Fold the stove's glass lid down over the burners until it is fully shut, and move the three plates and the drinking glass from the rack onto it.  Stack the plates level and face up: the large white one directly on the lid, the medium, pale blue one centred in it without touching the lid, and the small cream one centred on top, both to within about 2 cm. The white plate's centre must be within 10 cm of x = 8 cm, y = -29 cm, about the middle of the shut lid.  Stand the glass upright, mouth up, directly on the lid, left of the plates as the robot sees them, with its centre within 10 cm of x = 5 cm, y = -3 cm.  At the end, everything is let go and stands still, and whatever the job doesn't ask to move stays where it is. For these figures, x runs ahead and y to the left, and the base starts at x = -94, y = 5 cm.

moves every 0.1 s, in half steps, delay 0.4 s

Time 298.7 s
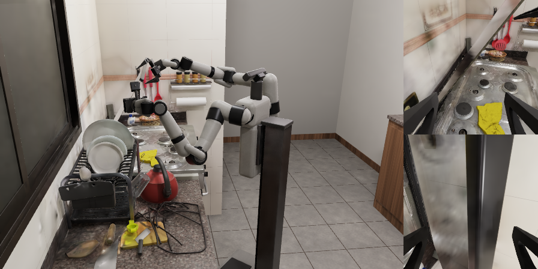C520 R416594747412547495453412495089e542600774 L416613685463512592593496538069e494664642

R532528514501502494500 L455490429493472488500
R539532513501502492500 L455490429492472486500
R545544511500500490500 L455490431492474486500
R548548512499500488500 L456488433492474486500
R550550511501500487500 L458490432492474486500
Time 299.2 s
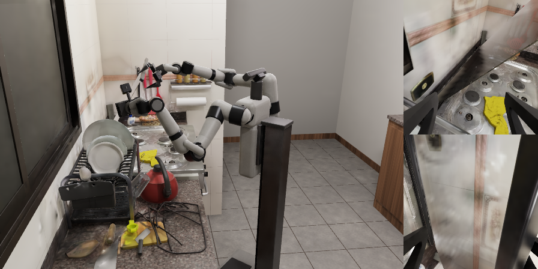C520 R419599746412547494453412494090e544603777 L408615673453519586585484550069e493658638

R551552512499500488500 L459488431492472486500
R551554512500500490500 L459488431492472486500
R549554513500502493491 L476486453494482492500
R548554512498502494491 L490486473494490499500
R548556512498500494489 L497490485496494501500
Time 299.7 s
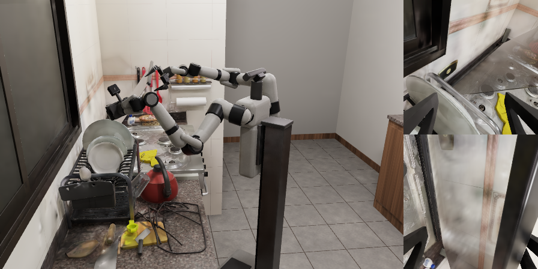C520 R429604747413550494451413493090e551603784 L398615658441529576571474565069e490649635

R548560512498500494494 L498492487496494501500
R547562513496502495491 L498492487494494502500
R547562513496502495494 L498492487494494502500
R545564511498502497487 L497494490e505490486
R545566511498502497490 L498496494e506492488
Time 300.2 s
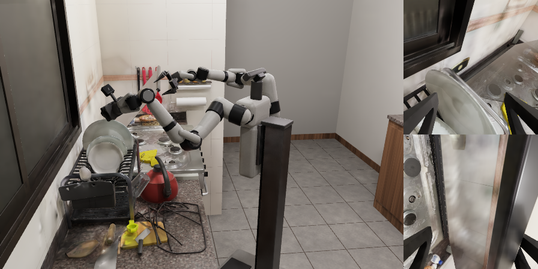C520 R441611749413550495451413492079e561605791 L394614653437533571565471571069e489643634

R544566513498502497490
R544568513498502497495 L498498494
R542568514499502498492
R539568513497502500494
R538566512497502500488
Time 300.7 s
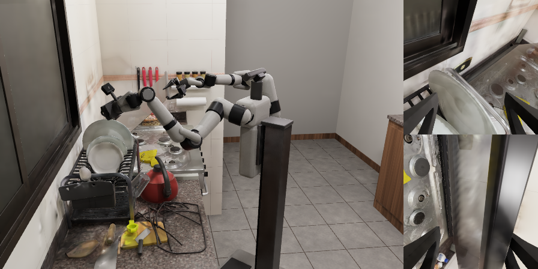C520 R451620750412547494454412492062e570608796 L394613652436534569563473573069e489642632

R538564512497502502490
R538562512498502504494
R535560511498502504500e533498501
R533556511498502504500e529492499
R531554512498502504500
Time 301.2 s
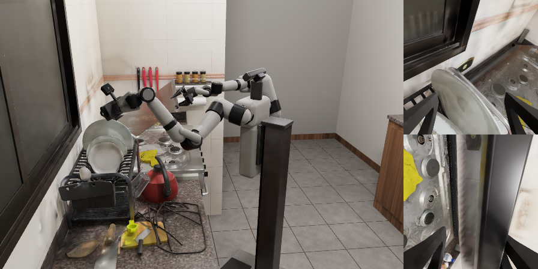C520 R460632751410543494457410493048e578612799 L393614651435534568563473573069e489642632

R527546510498502507500
R529550506498502507500
R528554504499500506500e514502499
R527552503499500506500e510498497 Le506494491
R524548505499500506500 Le505494489
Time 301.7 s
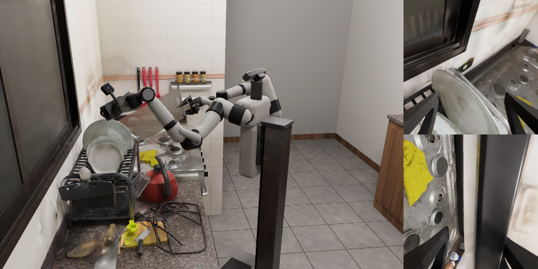C520 R467644753408538494462408494045e585614799 L393613651435534568563473573069e489642632

R519542506499500508500
R519546506499500508500
R522552506499502506500
R521552505498502504500
R520548503499500506500
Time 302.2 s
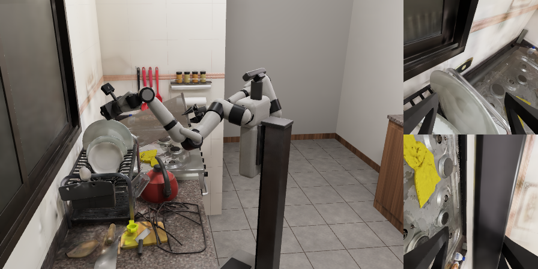C520 R473656753405532493469405495045e588617799 L393613651435534568563473573069e490641631

R517544503500500507500
R517544503499500506500
R516544501499500506495
R513542498498500507495
R514542495e516552498
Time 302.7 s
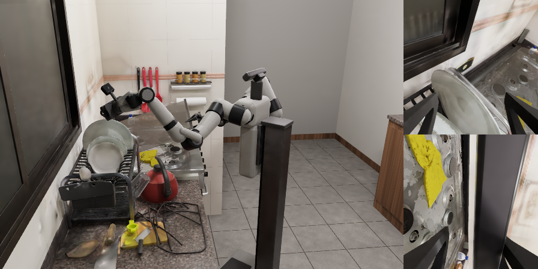C520 R478667754404526494474403496045e590624799 L393613651435534568563473573069e490641631

R514540495498498504500e522556496
R513540501498500504500 Le506492491
R512540503 Le506492488
R507532502499500506500
R506528498500498507500e519546491
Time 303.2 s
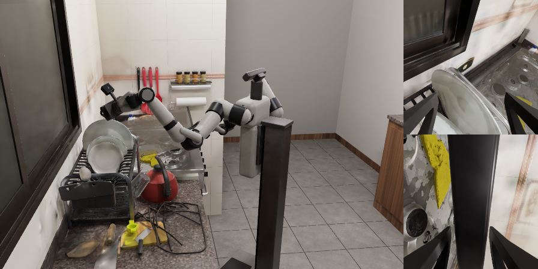C520 R481678754402521493480402497040e591634799 L393613651435534568563473573069e490641630

R506528495499498506500e525552490
R509534499
R512534499498500501500
R505528504
R501520502502500506500e522542486
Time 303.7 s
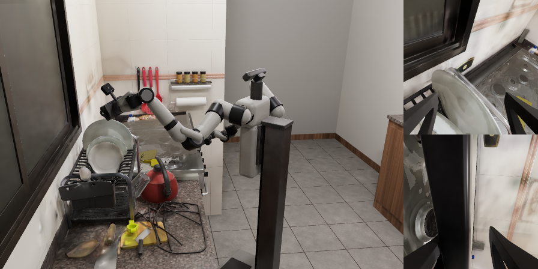C520 R483687755402518494483402497040e594642798 L393613651435534568563474573069e491640629

R499514498500500507500e525546484
R503510498
R505510494
R503508498
R503510500e522528486 Le506492491
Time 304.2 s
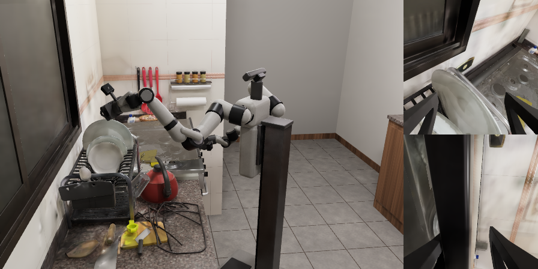C520 R485695756402517494484401496040e598650795 L393614651435534568563473573069e491640629

R502512499e527534483 Le506492491
R506518498498500501500
R508518494
R504508499 L501500504
R500496500e509508496
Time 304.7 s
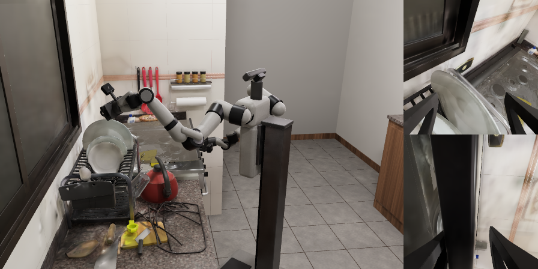C520 R484697756401514494486401497040e601657793 L393613652436534569563473573069e491640629

R498494501e509508496 L501498504
hold
hold
hold
hold
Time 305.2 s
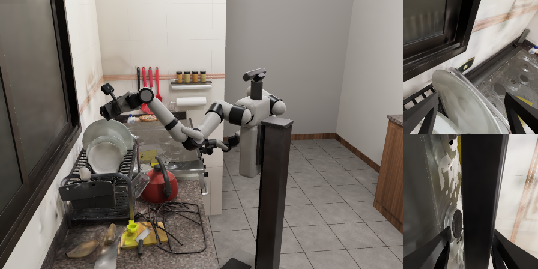C520 R486700755401514494486401497040e603660791 L393613651435534568563474573069e491640628

R520494500
R540490503
R548492505
R546498501e540484498
R534494502e536490496
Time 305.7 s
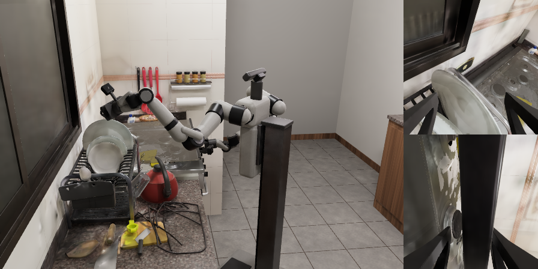C520 R486699755401514494486401498040e604660791 L393613651435534568563473573069e491640628

R520498503
R516500501
R516494501
R518494501
R518496501
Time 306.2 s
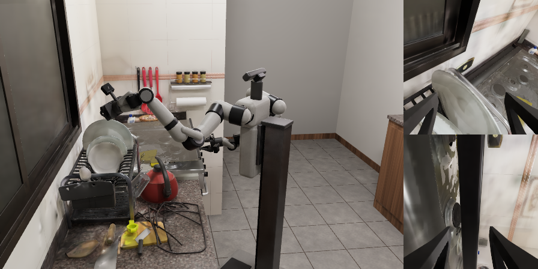C520 R495698756401514494486401497040e611656792 L393613651435534568563473573069e491639628

R519498499e519496496
R518496497e519496496
R513498501
R506500501
hold
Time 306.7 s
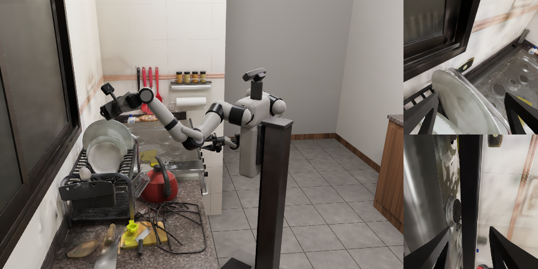C520 R498697756401514493486401497040e613653792 L393613651435534568563474573069e491639628

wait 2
B495496500
B491494499
B487491499
B485490500
B484490500
B484490499
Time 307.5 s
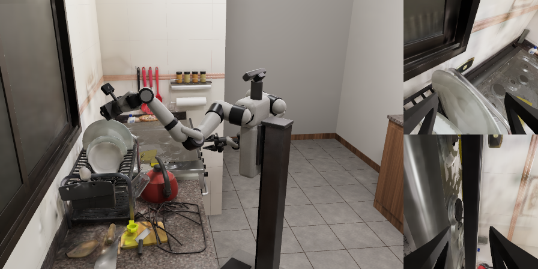C520 R501697756401515494485401497040e616653792 L393613651435534568563474573069e492639628

B484490499
B484490500
B484490500
B484490499
B484491499
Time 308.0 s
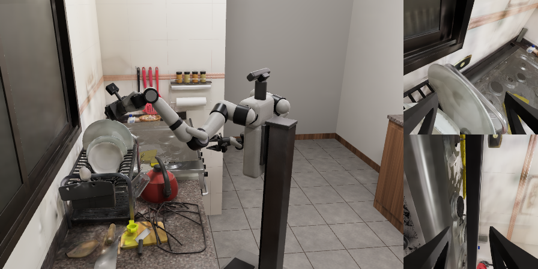C520 R506697756401515494485401498040e621653791 L399613651435534568563474573069e497639628

B484491499
B484491500
B484490500
B484490499
B484490499
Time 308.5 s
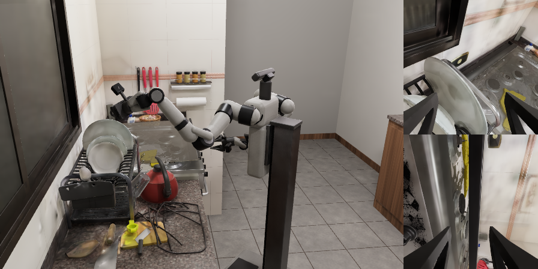C520 R512697755401515494485401498040e627653791 L405613651435534568563474573069e503639628

B484490499
B484490500
B484490500
B484490499
B484490499
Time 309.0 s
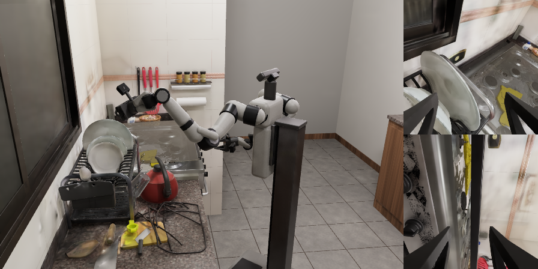C520 R519697755401515494485401498040e634653790 L411613651435534568563474573069e509639628

B484490499
B484490500
B484490500
B488493499
B492496499
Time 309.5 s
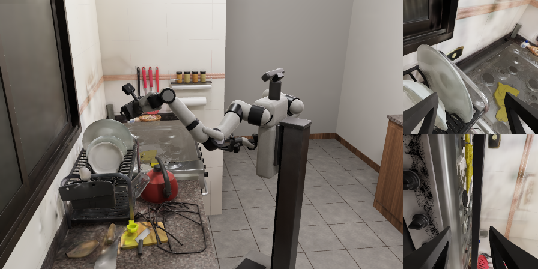C520 R524697755401515494485401498040e639653790 L416613651435534568563474573069e514639627

hold
hold
hold
hold
L496526511500490490471
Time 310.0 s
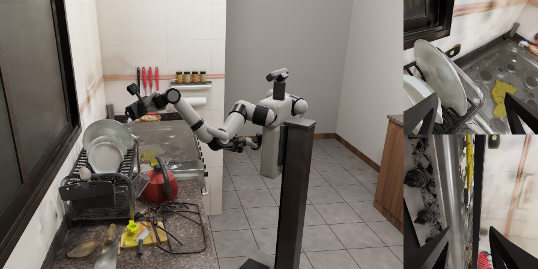C520 R529697755401515494485401498040e644653790 L421613651435534568563474573069e519640627

L488552521499478481471
L489568536498474474482
L489564536499474476500
L487552532499476481500
L485552534500478483500
L485546534501486484500
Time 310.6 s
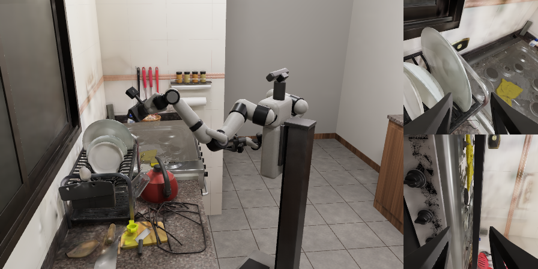C520 R529697755401515494485401498040e644653790 L419620652432541560552470580038e517642631

L479544525502490486500
L476532525502496493500
L474524522
L484514512
L486510511e500492490
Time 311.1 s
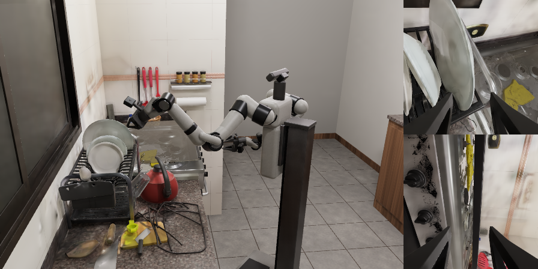C520 R529697755401515494485401498040e645653790 L415633659428553546532466589039e513647642

L482510513e500490487
L483516510
L489512498
L491508502
L491508504
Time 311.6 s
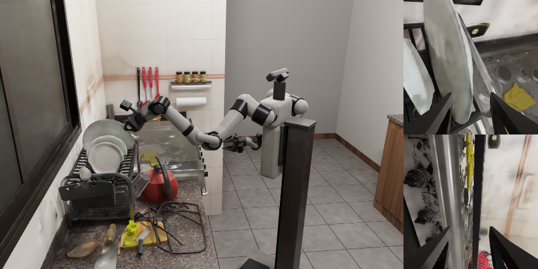C520 R529697755401515494485401498040e645653790 L410638665429553547531464588039e512647644

L489508506
L488508507
L488508507
L492502506e500488490
L497498502500502500461e502490489
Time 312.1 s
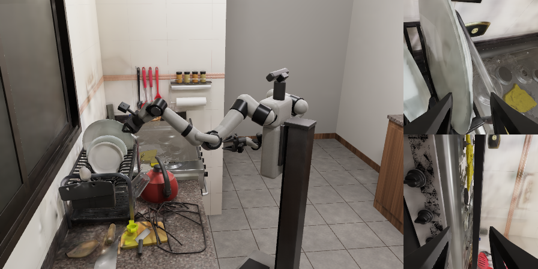C520 R529697755401515494485401498040e645653790 L408641665429554546530464588039e511647643

L499496496498500501461
L499502496499498498475
L502502503502500499495
hold
hold
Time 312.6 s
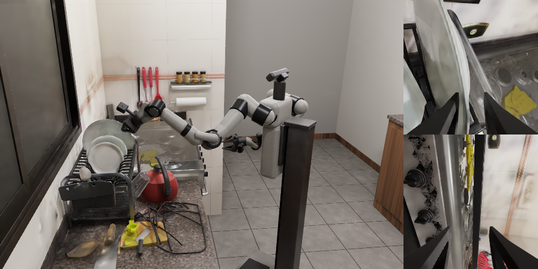C520 R529697755401515494485401498040e645653790 L406641666429553546530465588015e511645643

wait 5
L500478500
L500456500
L500424500
L498400501
L497374500500502507496
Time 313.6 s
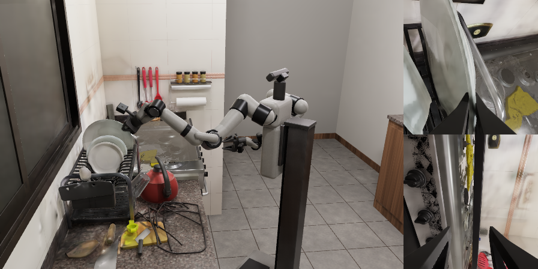C520 R529697755401515494486401498040e645653790 L406641665429554545529465589005e511643643

L494360495500500510496
L498358497500500513496
L501360504499502516496
L506380518496506515496
L509396526493508518496
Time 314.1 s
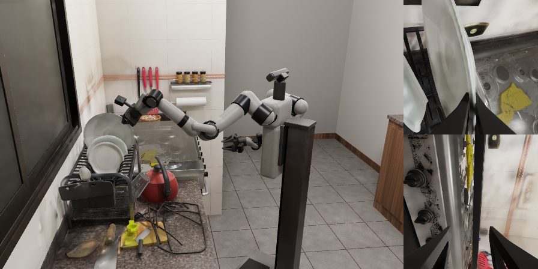C520 R529697755401515494486401498040e645653790 L406631667433559545528464589005e508634645

L515418541489514523496
L518434551485518526496e511486474
L519452563483520527496e512496469
L520466560483518527496
L511470539488512524496
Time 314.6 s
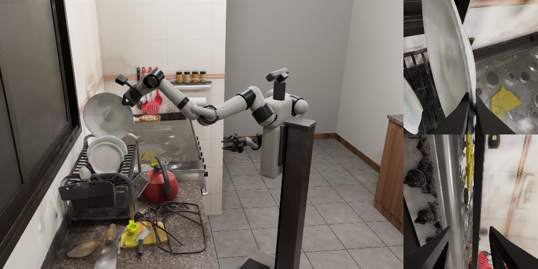C520 R529697755401515494486401498040e645653790 L408609673431556546537472589005e508618645

L511472542488514524496
L516472552486518525496
L516468548488514521496
L516476545488514524496e510486480
L516480548484516529496e512488476
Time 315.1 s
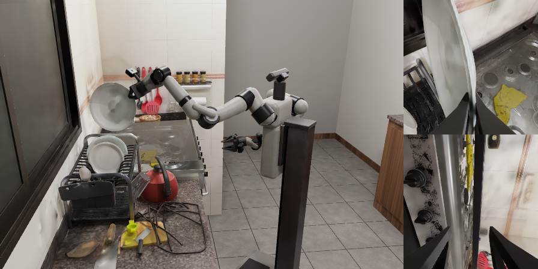C520 R529697755401515494486401498040e645653790 L412607687431553550553489584005e509619641

L517478542488514524496
L519492543490516520496
L517500542486516525496
L521502544487516522496
L522510543488516521496
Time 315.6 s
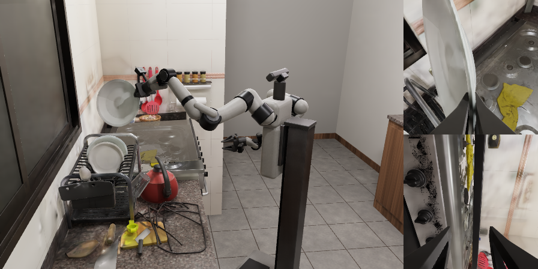C520 R529697755401515494486401498040e645653790 L417609701432550554565508575005e510620638

L520512540488514524496
L521516542486516525496
L522522543487516522496
L524524542487516522496
L526524545488518524496
